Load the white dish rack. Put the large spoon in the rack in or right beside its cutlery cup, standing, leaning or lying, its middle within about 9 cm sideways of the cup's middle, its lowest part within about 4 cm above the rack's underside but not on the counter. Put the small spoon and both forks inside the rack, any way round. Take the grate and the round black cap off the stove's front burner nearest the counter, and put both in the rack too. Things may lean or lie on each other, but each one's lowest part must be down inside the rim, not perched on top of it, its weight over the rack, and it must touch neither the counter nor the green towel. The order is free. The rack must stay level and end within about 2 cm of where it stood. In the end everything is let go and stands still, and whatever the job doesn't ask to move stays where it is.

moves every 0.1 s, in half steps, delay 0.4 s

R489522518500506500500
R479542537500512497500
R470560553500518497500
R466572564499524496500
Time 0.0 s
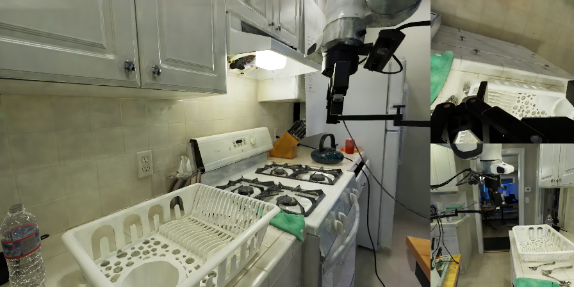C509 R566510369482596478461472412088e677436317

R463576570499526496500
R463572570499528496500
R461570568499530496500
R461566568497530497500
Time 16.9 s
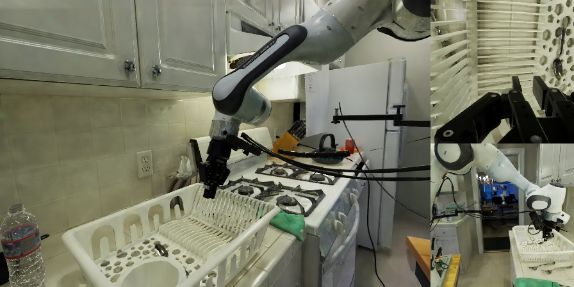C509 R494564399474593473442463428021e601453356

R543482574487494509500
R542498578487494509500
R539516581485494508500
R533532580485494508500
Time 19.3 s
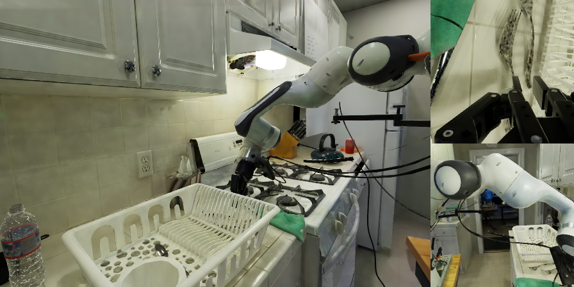C509 R513585426463572441462431439021e604477384

R493518514
R493518514
R495516512
R497514508
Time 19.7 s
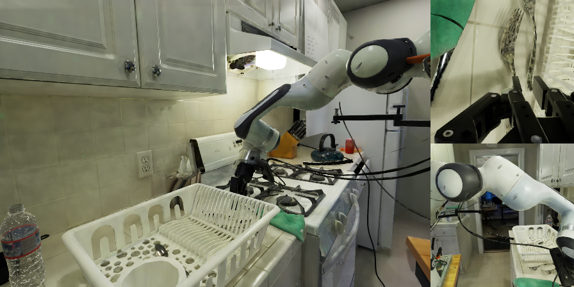C509 R513587425463572441462430439021e603479385

R500508506
R501502504
hold
R503496500
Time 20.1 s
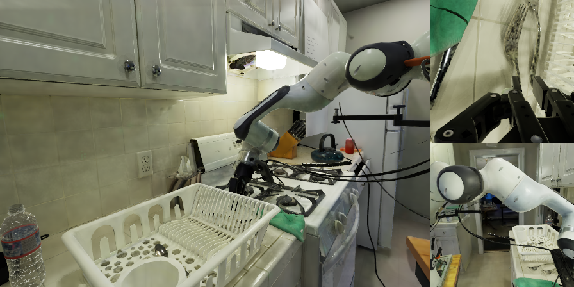C509 R512588426463572441462430439021e603480385

R504498499
R506498498
R506498498
R506498498
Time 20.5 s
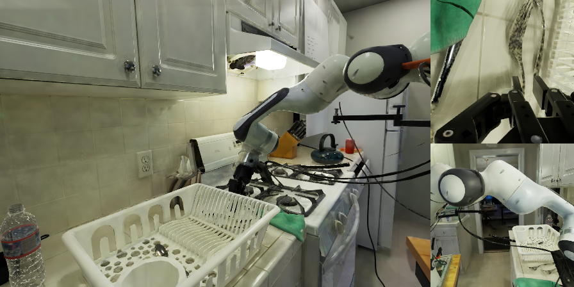C509 R511589427463572441462430439021e602482386

R506498498
R506498498
R505498496
R503498497
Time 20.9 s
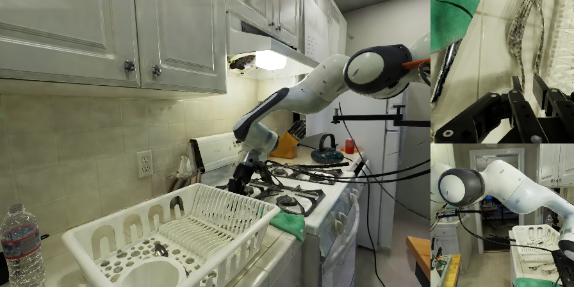C509 R511589427463572441461430439021e602482386

R503498497
R499508487500498500500
R497516481500496500500
R497520479
R492524475
R489526478
R488524484
R488524486
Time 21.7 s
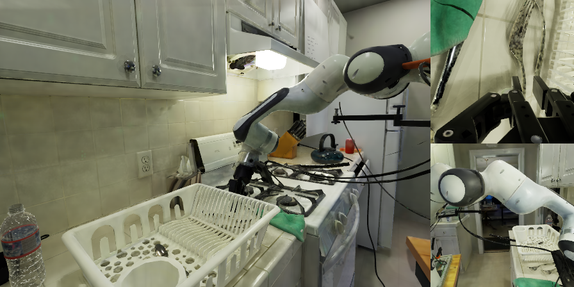C509 R512590427464572441461431439021e602482386

R489524491
R488526492
R485526492
R485526492503498503493
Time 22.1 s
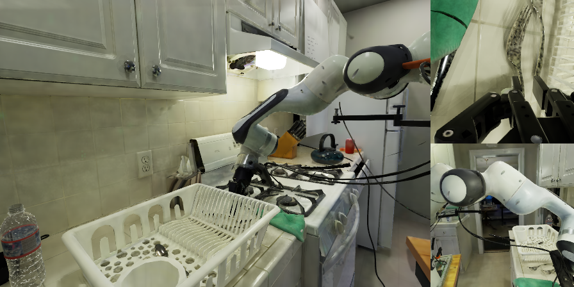C509 R511591424465572440461430439021e601482385

R484524490502498506493
R485522495502500506490
R485520498504500505495
R486518499504500505495
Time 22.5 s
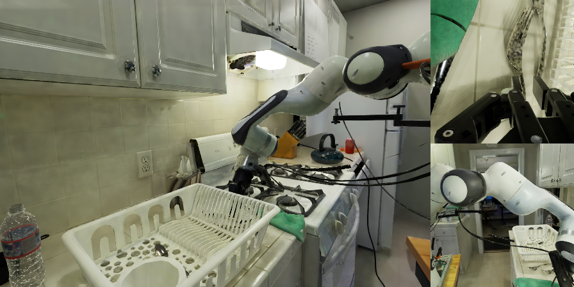C509 R511593423466572440461431439021e601482385

R487516498
R487516498
R489516499
R490514498501498504490
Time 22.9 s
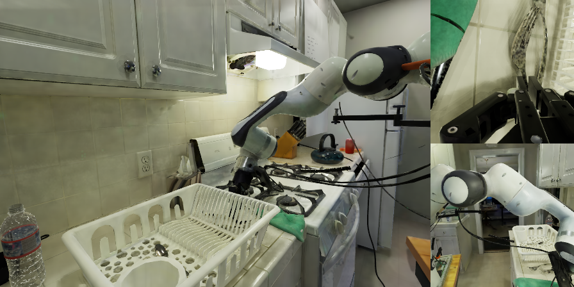C509 R511594422466572439461430439010e601483385

R493514498501500504490
R496514501500500503491
R500516503501500502494
R500516503500502500494
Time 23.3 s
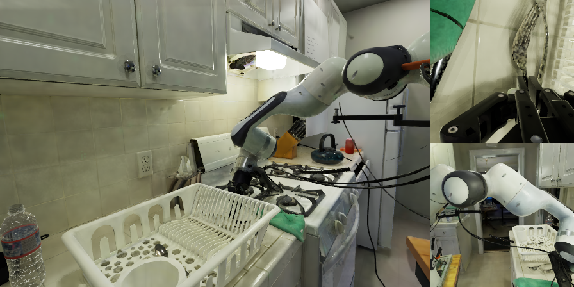C509 R510594422465572440462431439009e601483385

R500516503500502500494
R500516503
R500516503
R500516503
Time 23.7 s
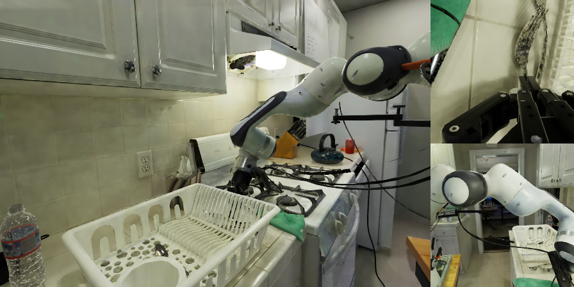C509 R509594422465572440463431438006e601482385

R500516503
R500516503
R500516503
R500516503
R500516503
R500516503
R514486525
R528456547503502500494
R544422560506506498494
R557390565510508494494
R556358546512508492494
R555340521512508489494
R540336481512510487494
R527340452511510485494
R508374424511510485494
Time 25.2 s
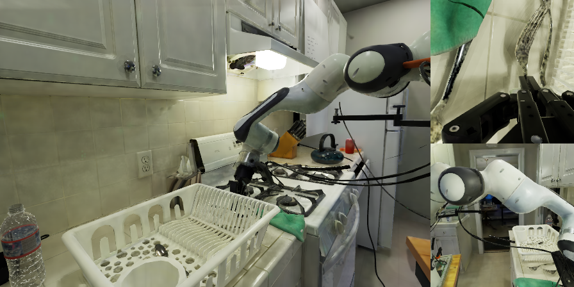C509 R513589430463575445461434436006e603479385

R493406410512508484494
R490438413511508485494
R486470414511508485494
R483492419509508486494
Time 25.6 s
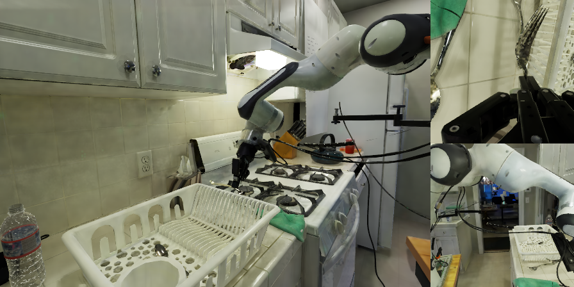C509 R515568432463579451457439433006e607466378

R486500430509508486494
R483510429508508488494
R481516429509508489494
R482516434509508489494
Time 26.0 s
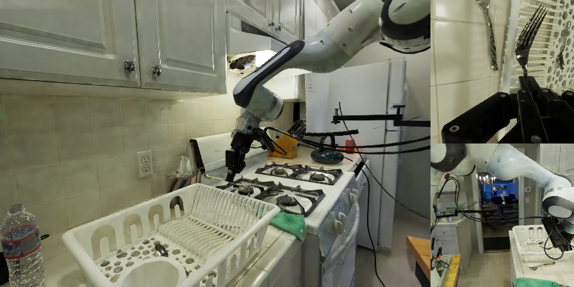C509 R509561420465583457453445431006e607456369

R479520433509508489494
R478522432509506489494
R479520439508506491494
R477526440508508491494
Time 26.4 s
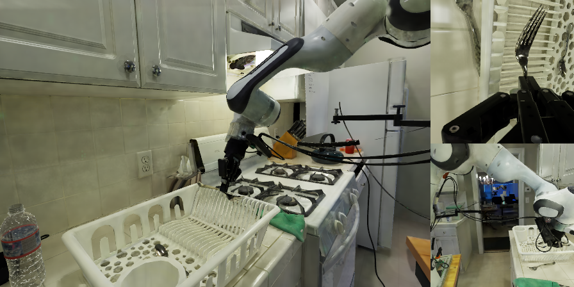C509 R503566410468586462450450430006e604455364

R477532446508508491494
R476536452508508491494
R482526468506506492494
R489526481505506493494
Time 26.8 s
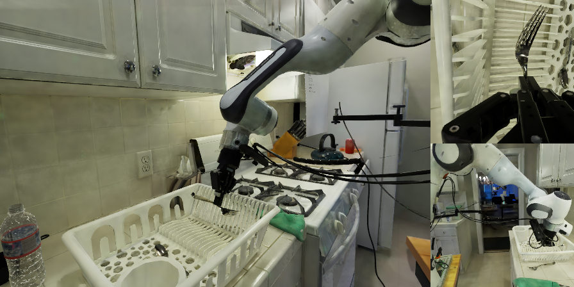C509 R498572399470589466447455428006e601455360

R493524492503506495494
R499522498502506496494
R499520498502506496494
R499516498502504496494
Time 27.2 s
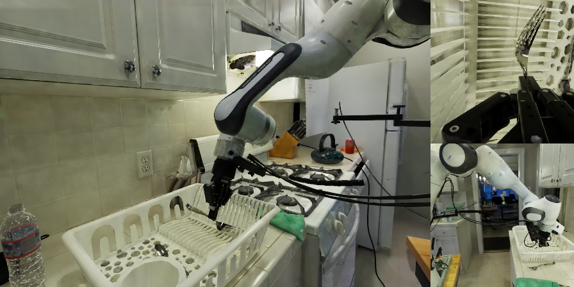C509 R494578392472591470445459427006e597456357

R496510495
R496508495
R496506495
R495510494
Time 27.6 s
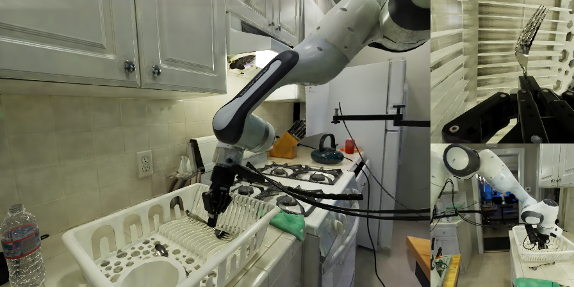C509 R494584391473592472444461427006e595458357

R495510494500504497494
R495510494500504497494
R495510494500504497494
R495510494499504496494
R495510494499504496494
R495510494
R495510494
R495510494
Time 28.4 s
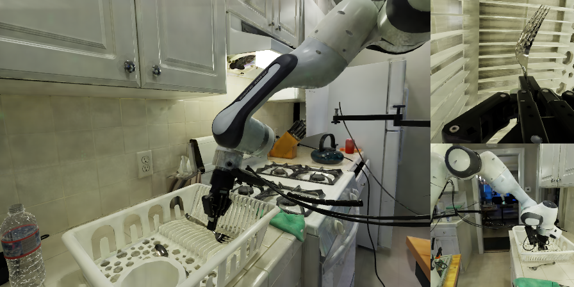C509 R494585391473592473444462427006e594459357

R495508494
R495508494
R495508494
R495508494
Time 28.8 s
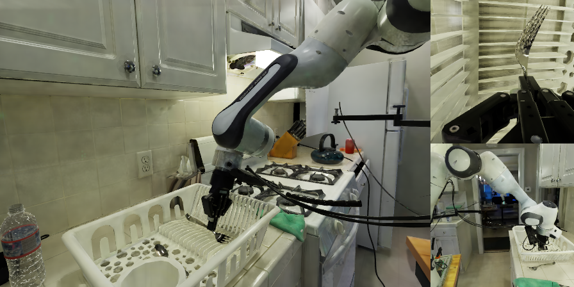C509 R494586391473592473443462427006e594459357

R495508494
R495508494
R496508495499502498516
R496506495499502498516
R496504495499502498515
R497494500500500500506
R506448516496504498500
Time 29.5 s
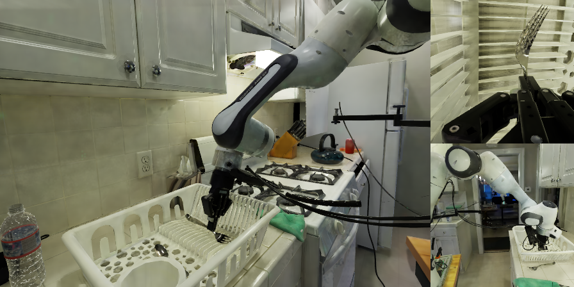C509 R494586391473593473442462428006e594459357

R515406529493508498500
R528384542482520492500
R545374546473528487500
R558378551466534485500
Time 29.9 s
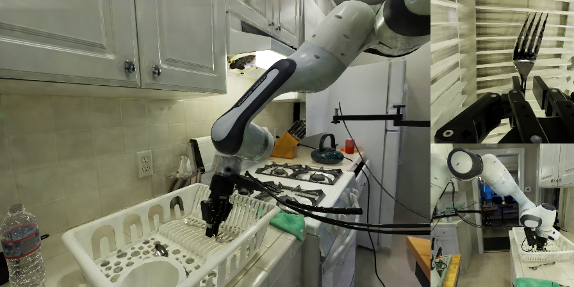C509 R494589389474593473442463428021e593460357

R565388552463536485500
R565398552461538486500
R562404549458540486500
R561410548458540486514
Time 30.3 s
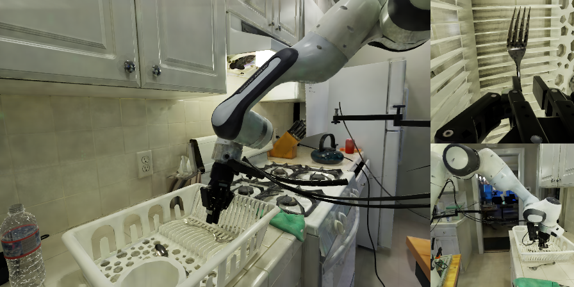C509 R495579393475592469433461437021e596458357

R561412548460540487514
R559424549460540487513
R560434551458540489500
R560454551458540489500
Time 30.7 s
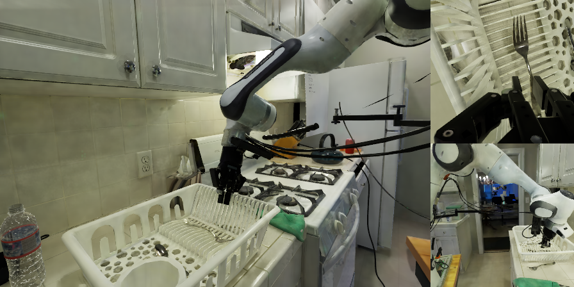C509 R505569401477588459419459458022e601455361

R557472553458540489500
R552496553458540489500
R548510551457540490500
R540524545457540490500
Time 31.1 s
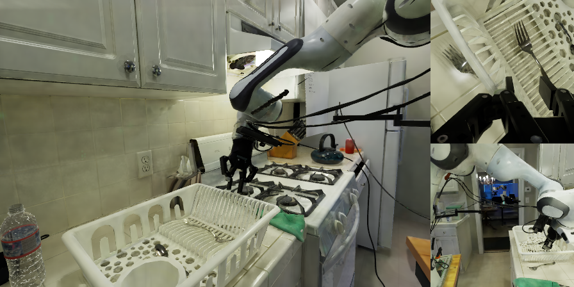C509 R514564409474582449410461483036e605455365

R533530540457538490500
R519536528460538490500
R509538519460540490500
R493538501460540490500
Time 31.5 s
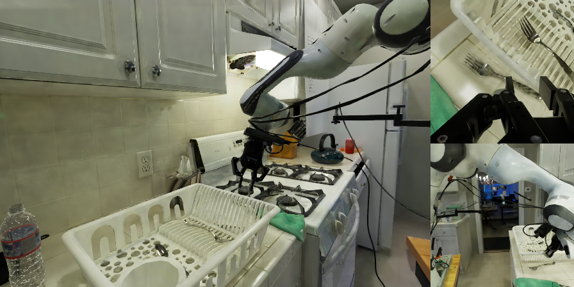C509 R523567416469574441406468509036e606459372

R482536489458540492500
R469528474460538490500
R462518469462536493500
R463502473469530495500
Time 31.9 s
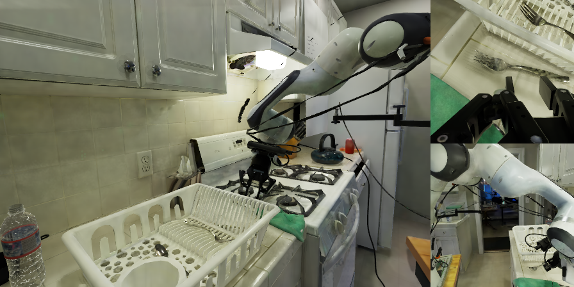C509 R527578419462566435408479533036e606467379

R466492476479522500500
R470484481487516501500
R473480484493512504500
R474476486495510504500
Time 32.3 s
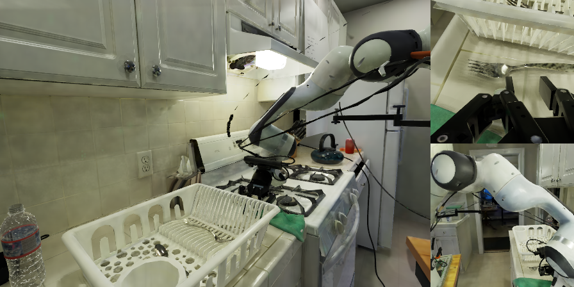C509 R524589414455557431414494551036e604473382

R478476487495508504500
R481476490495508504500
R483476493495508504500
R485476495495508504500
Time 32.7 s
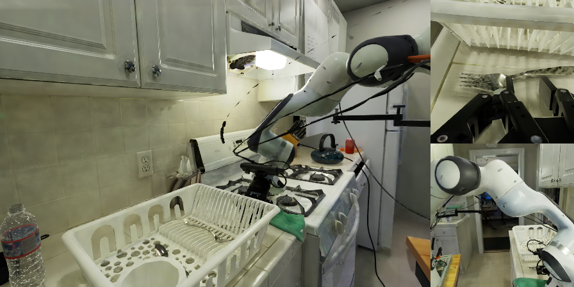C509 R521592409452553430417500556036e602476382

R485476495497508505500
R486474496497508505500
R490474501498506504500
R493474504498506504500
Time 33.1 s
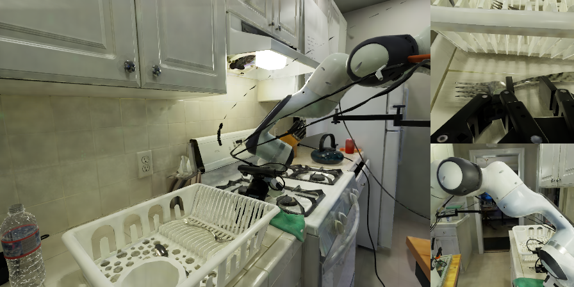C509 R518593407452553430418501557036e601476382

R494474505498506504500
R494474505500506506500
R494474505500506506500
R497474505500504506500
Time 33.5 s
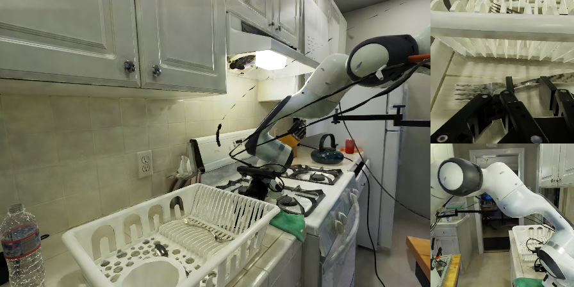C509 R517593405451552430419502558036e601476382

R500476503
R504478502
R506482500
R507488499
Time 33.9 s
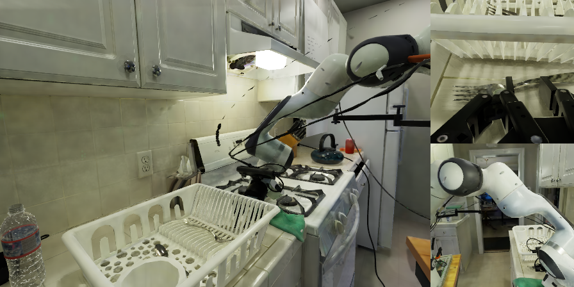C509 R516593406449551431420502560036e601476381

R506496500
R506500500
R503504500
hold
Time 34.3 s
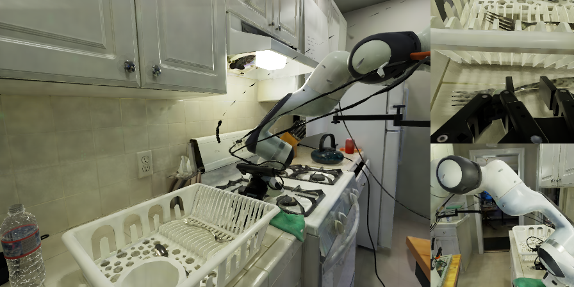C509 R516590406448551431420501560036e601475381

hold
hold
hold
hold
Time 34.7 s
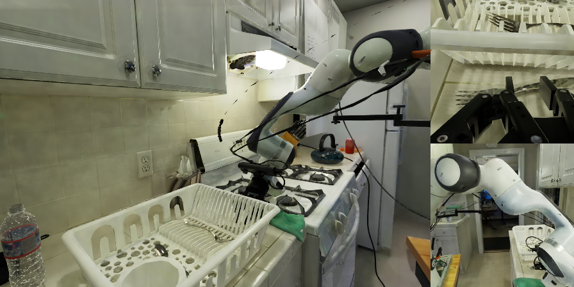C509 R517590406448551431420500560036e602474381

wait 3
R491502492
R484502485497500500500
R482502479
R483504480
R487508482497500500500
R490512482
R492514485
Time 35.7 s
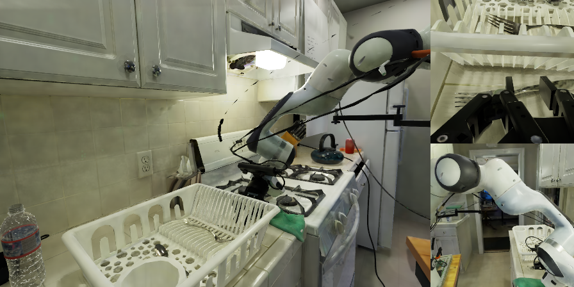C509 R516590405448550431420500560036e602474381

R494516487
R492518488
R492518488
R491520489
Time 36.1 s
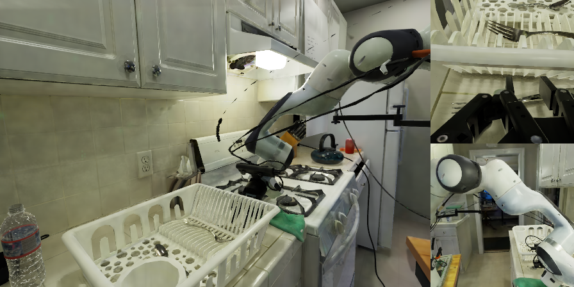C509 R514590403447549430420500560036e601474381

R492516491
R492514494
R490512495
R492510497
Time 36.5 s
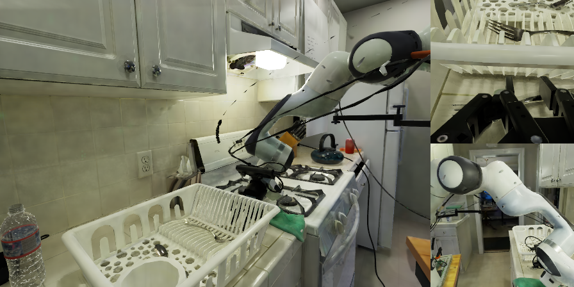C509 R514591402447548430420500560036e601475381

R492510497
R492510497
R495508497
R496504498
hold
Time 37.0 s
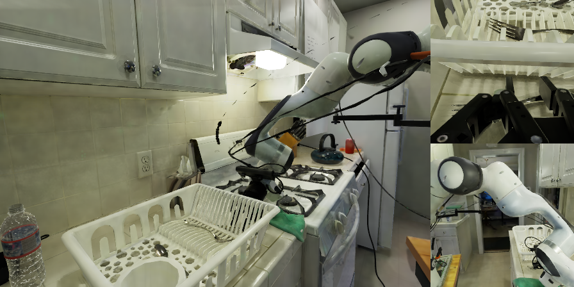C509 R514591402447548430420501560036e601475381

hold
hold
hold
R501502504
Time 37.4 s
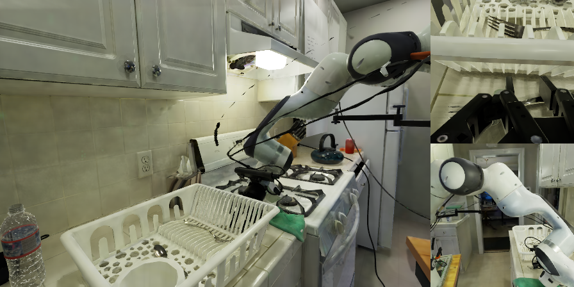C509 R513593401448549430420500560036e600475380

R504506507
R512508516502500499500
R518512524505500496500
R529514539513500491500
R539516554521500484500
R550516560528498478500
R554508559532496472500
R552502553533496471500
R553504549530498471500
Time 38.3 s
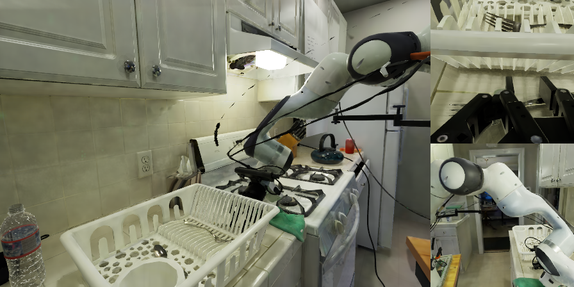C509 R514594403447551432421500561036e600475380

R546502531520500477500
R540500515512500484500
R537492505505500488500
R534484502504500489500
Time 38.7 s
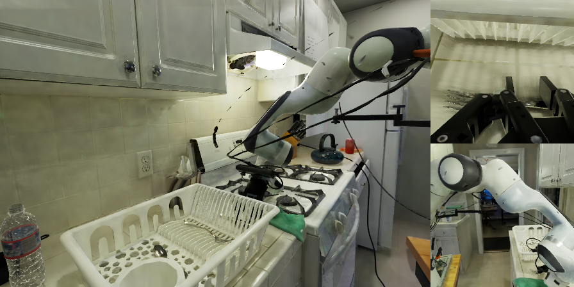C509 R518595412453564440420498560036e600473378

R531458502506494492500
R530432501509490495500
R530430503516478500500
R531436502521468506500
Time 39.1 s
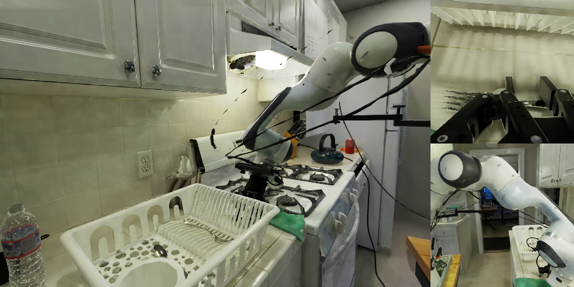C509 R519595415455569444420497560036e599471376

R537450502524460509500
R540464503525456510500
R542474506526454512486
R541476507526454512486
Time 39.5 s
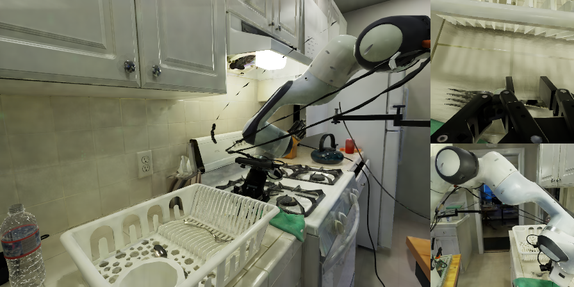C509 R520590417458572445417493555036e600468375

R539476511526454512488
R536476514527454513500
R532478515527454513500
R529480515530454513500
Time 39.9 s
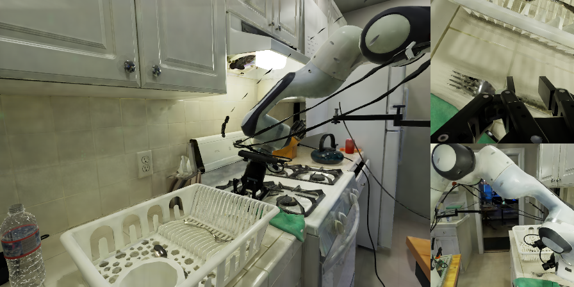C509 R521585418463576447409481536029e602465373

R526486514530454513500
R525490513530456513500
R525496510530456513500
R525500507529456512500
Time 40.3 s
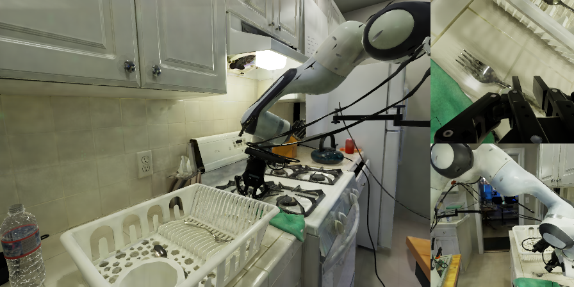C509 R524583420467580449406469513022e602463372

R527504506529454512500
R525504505529454515500
R525504505529454515500
R524504503529454515500
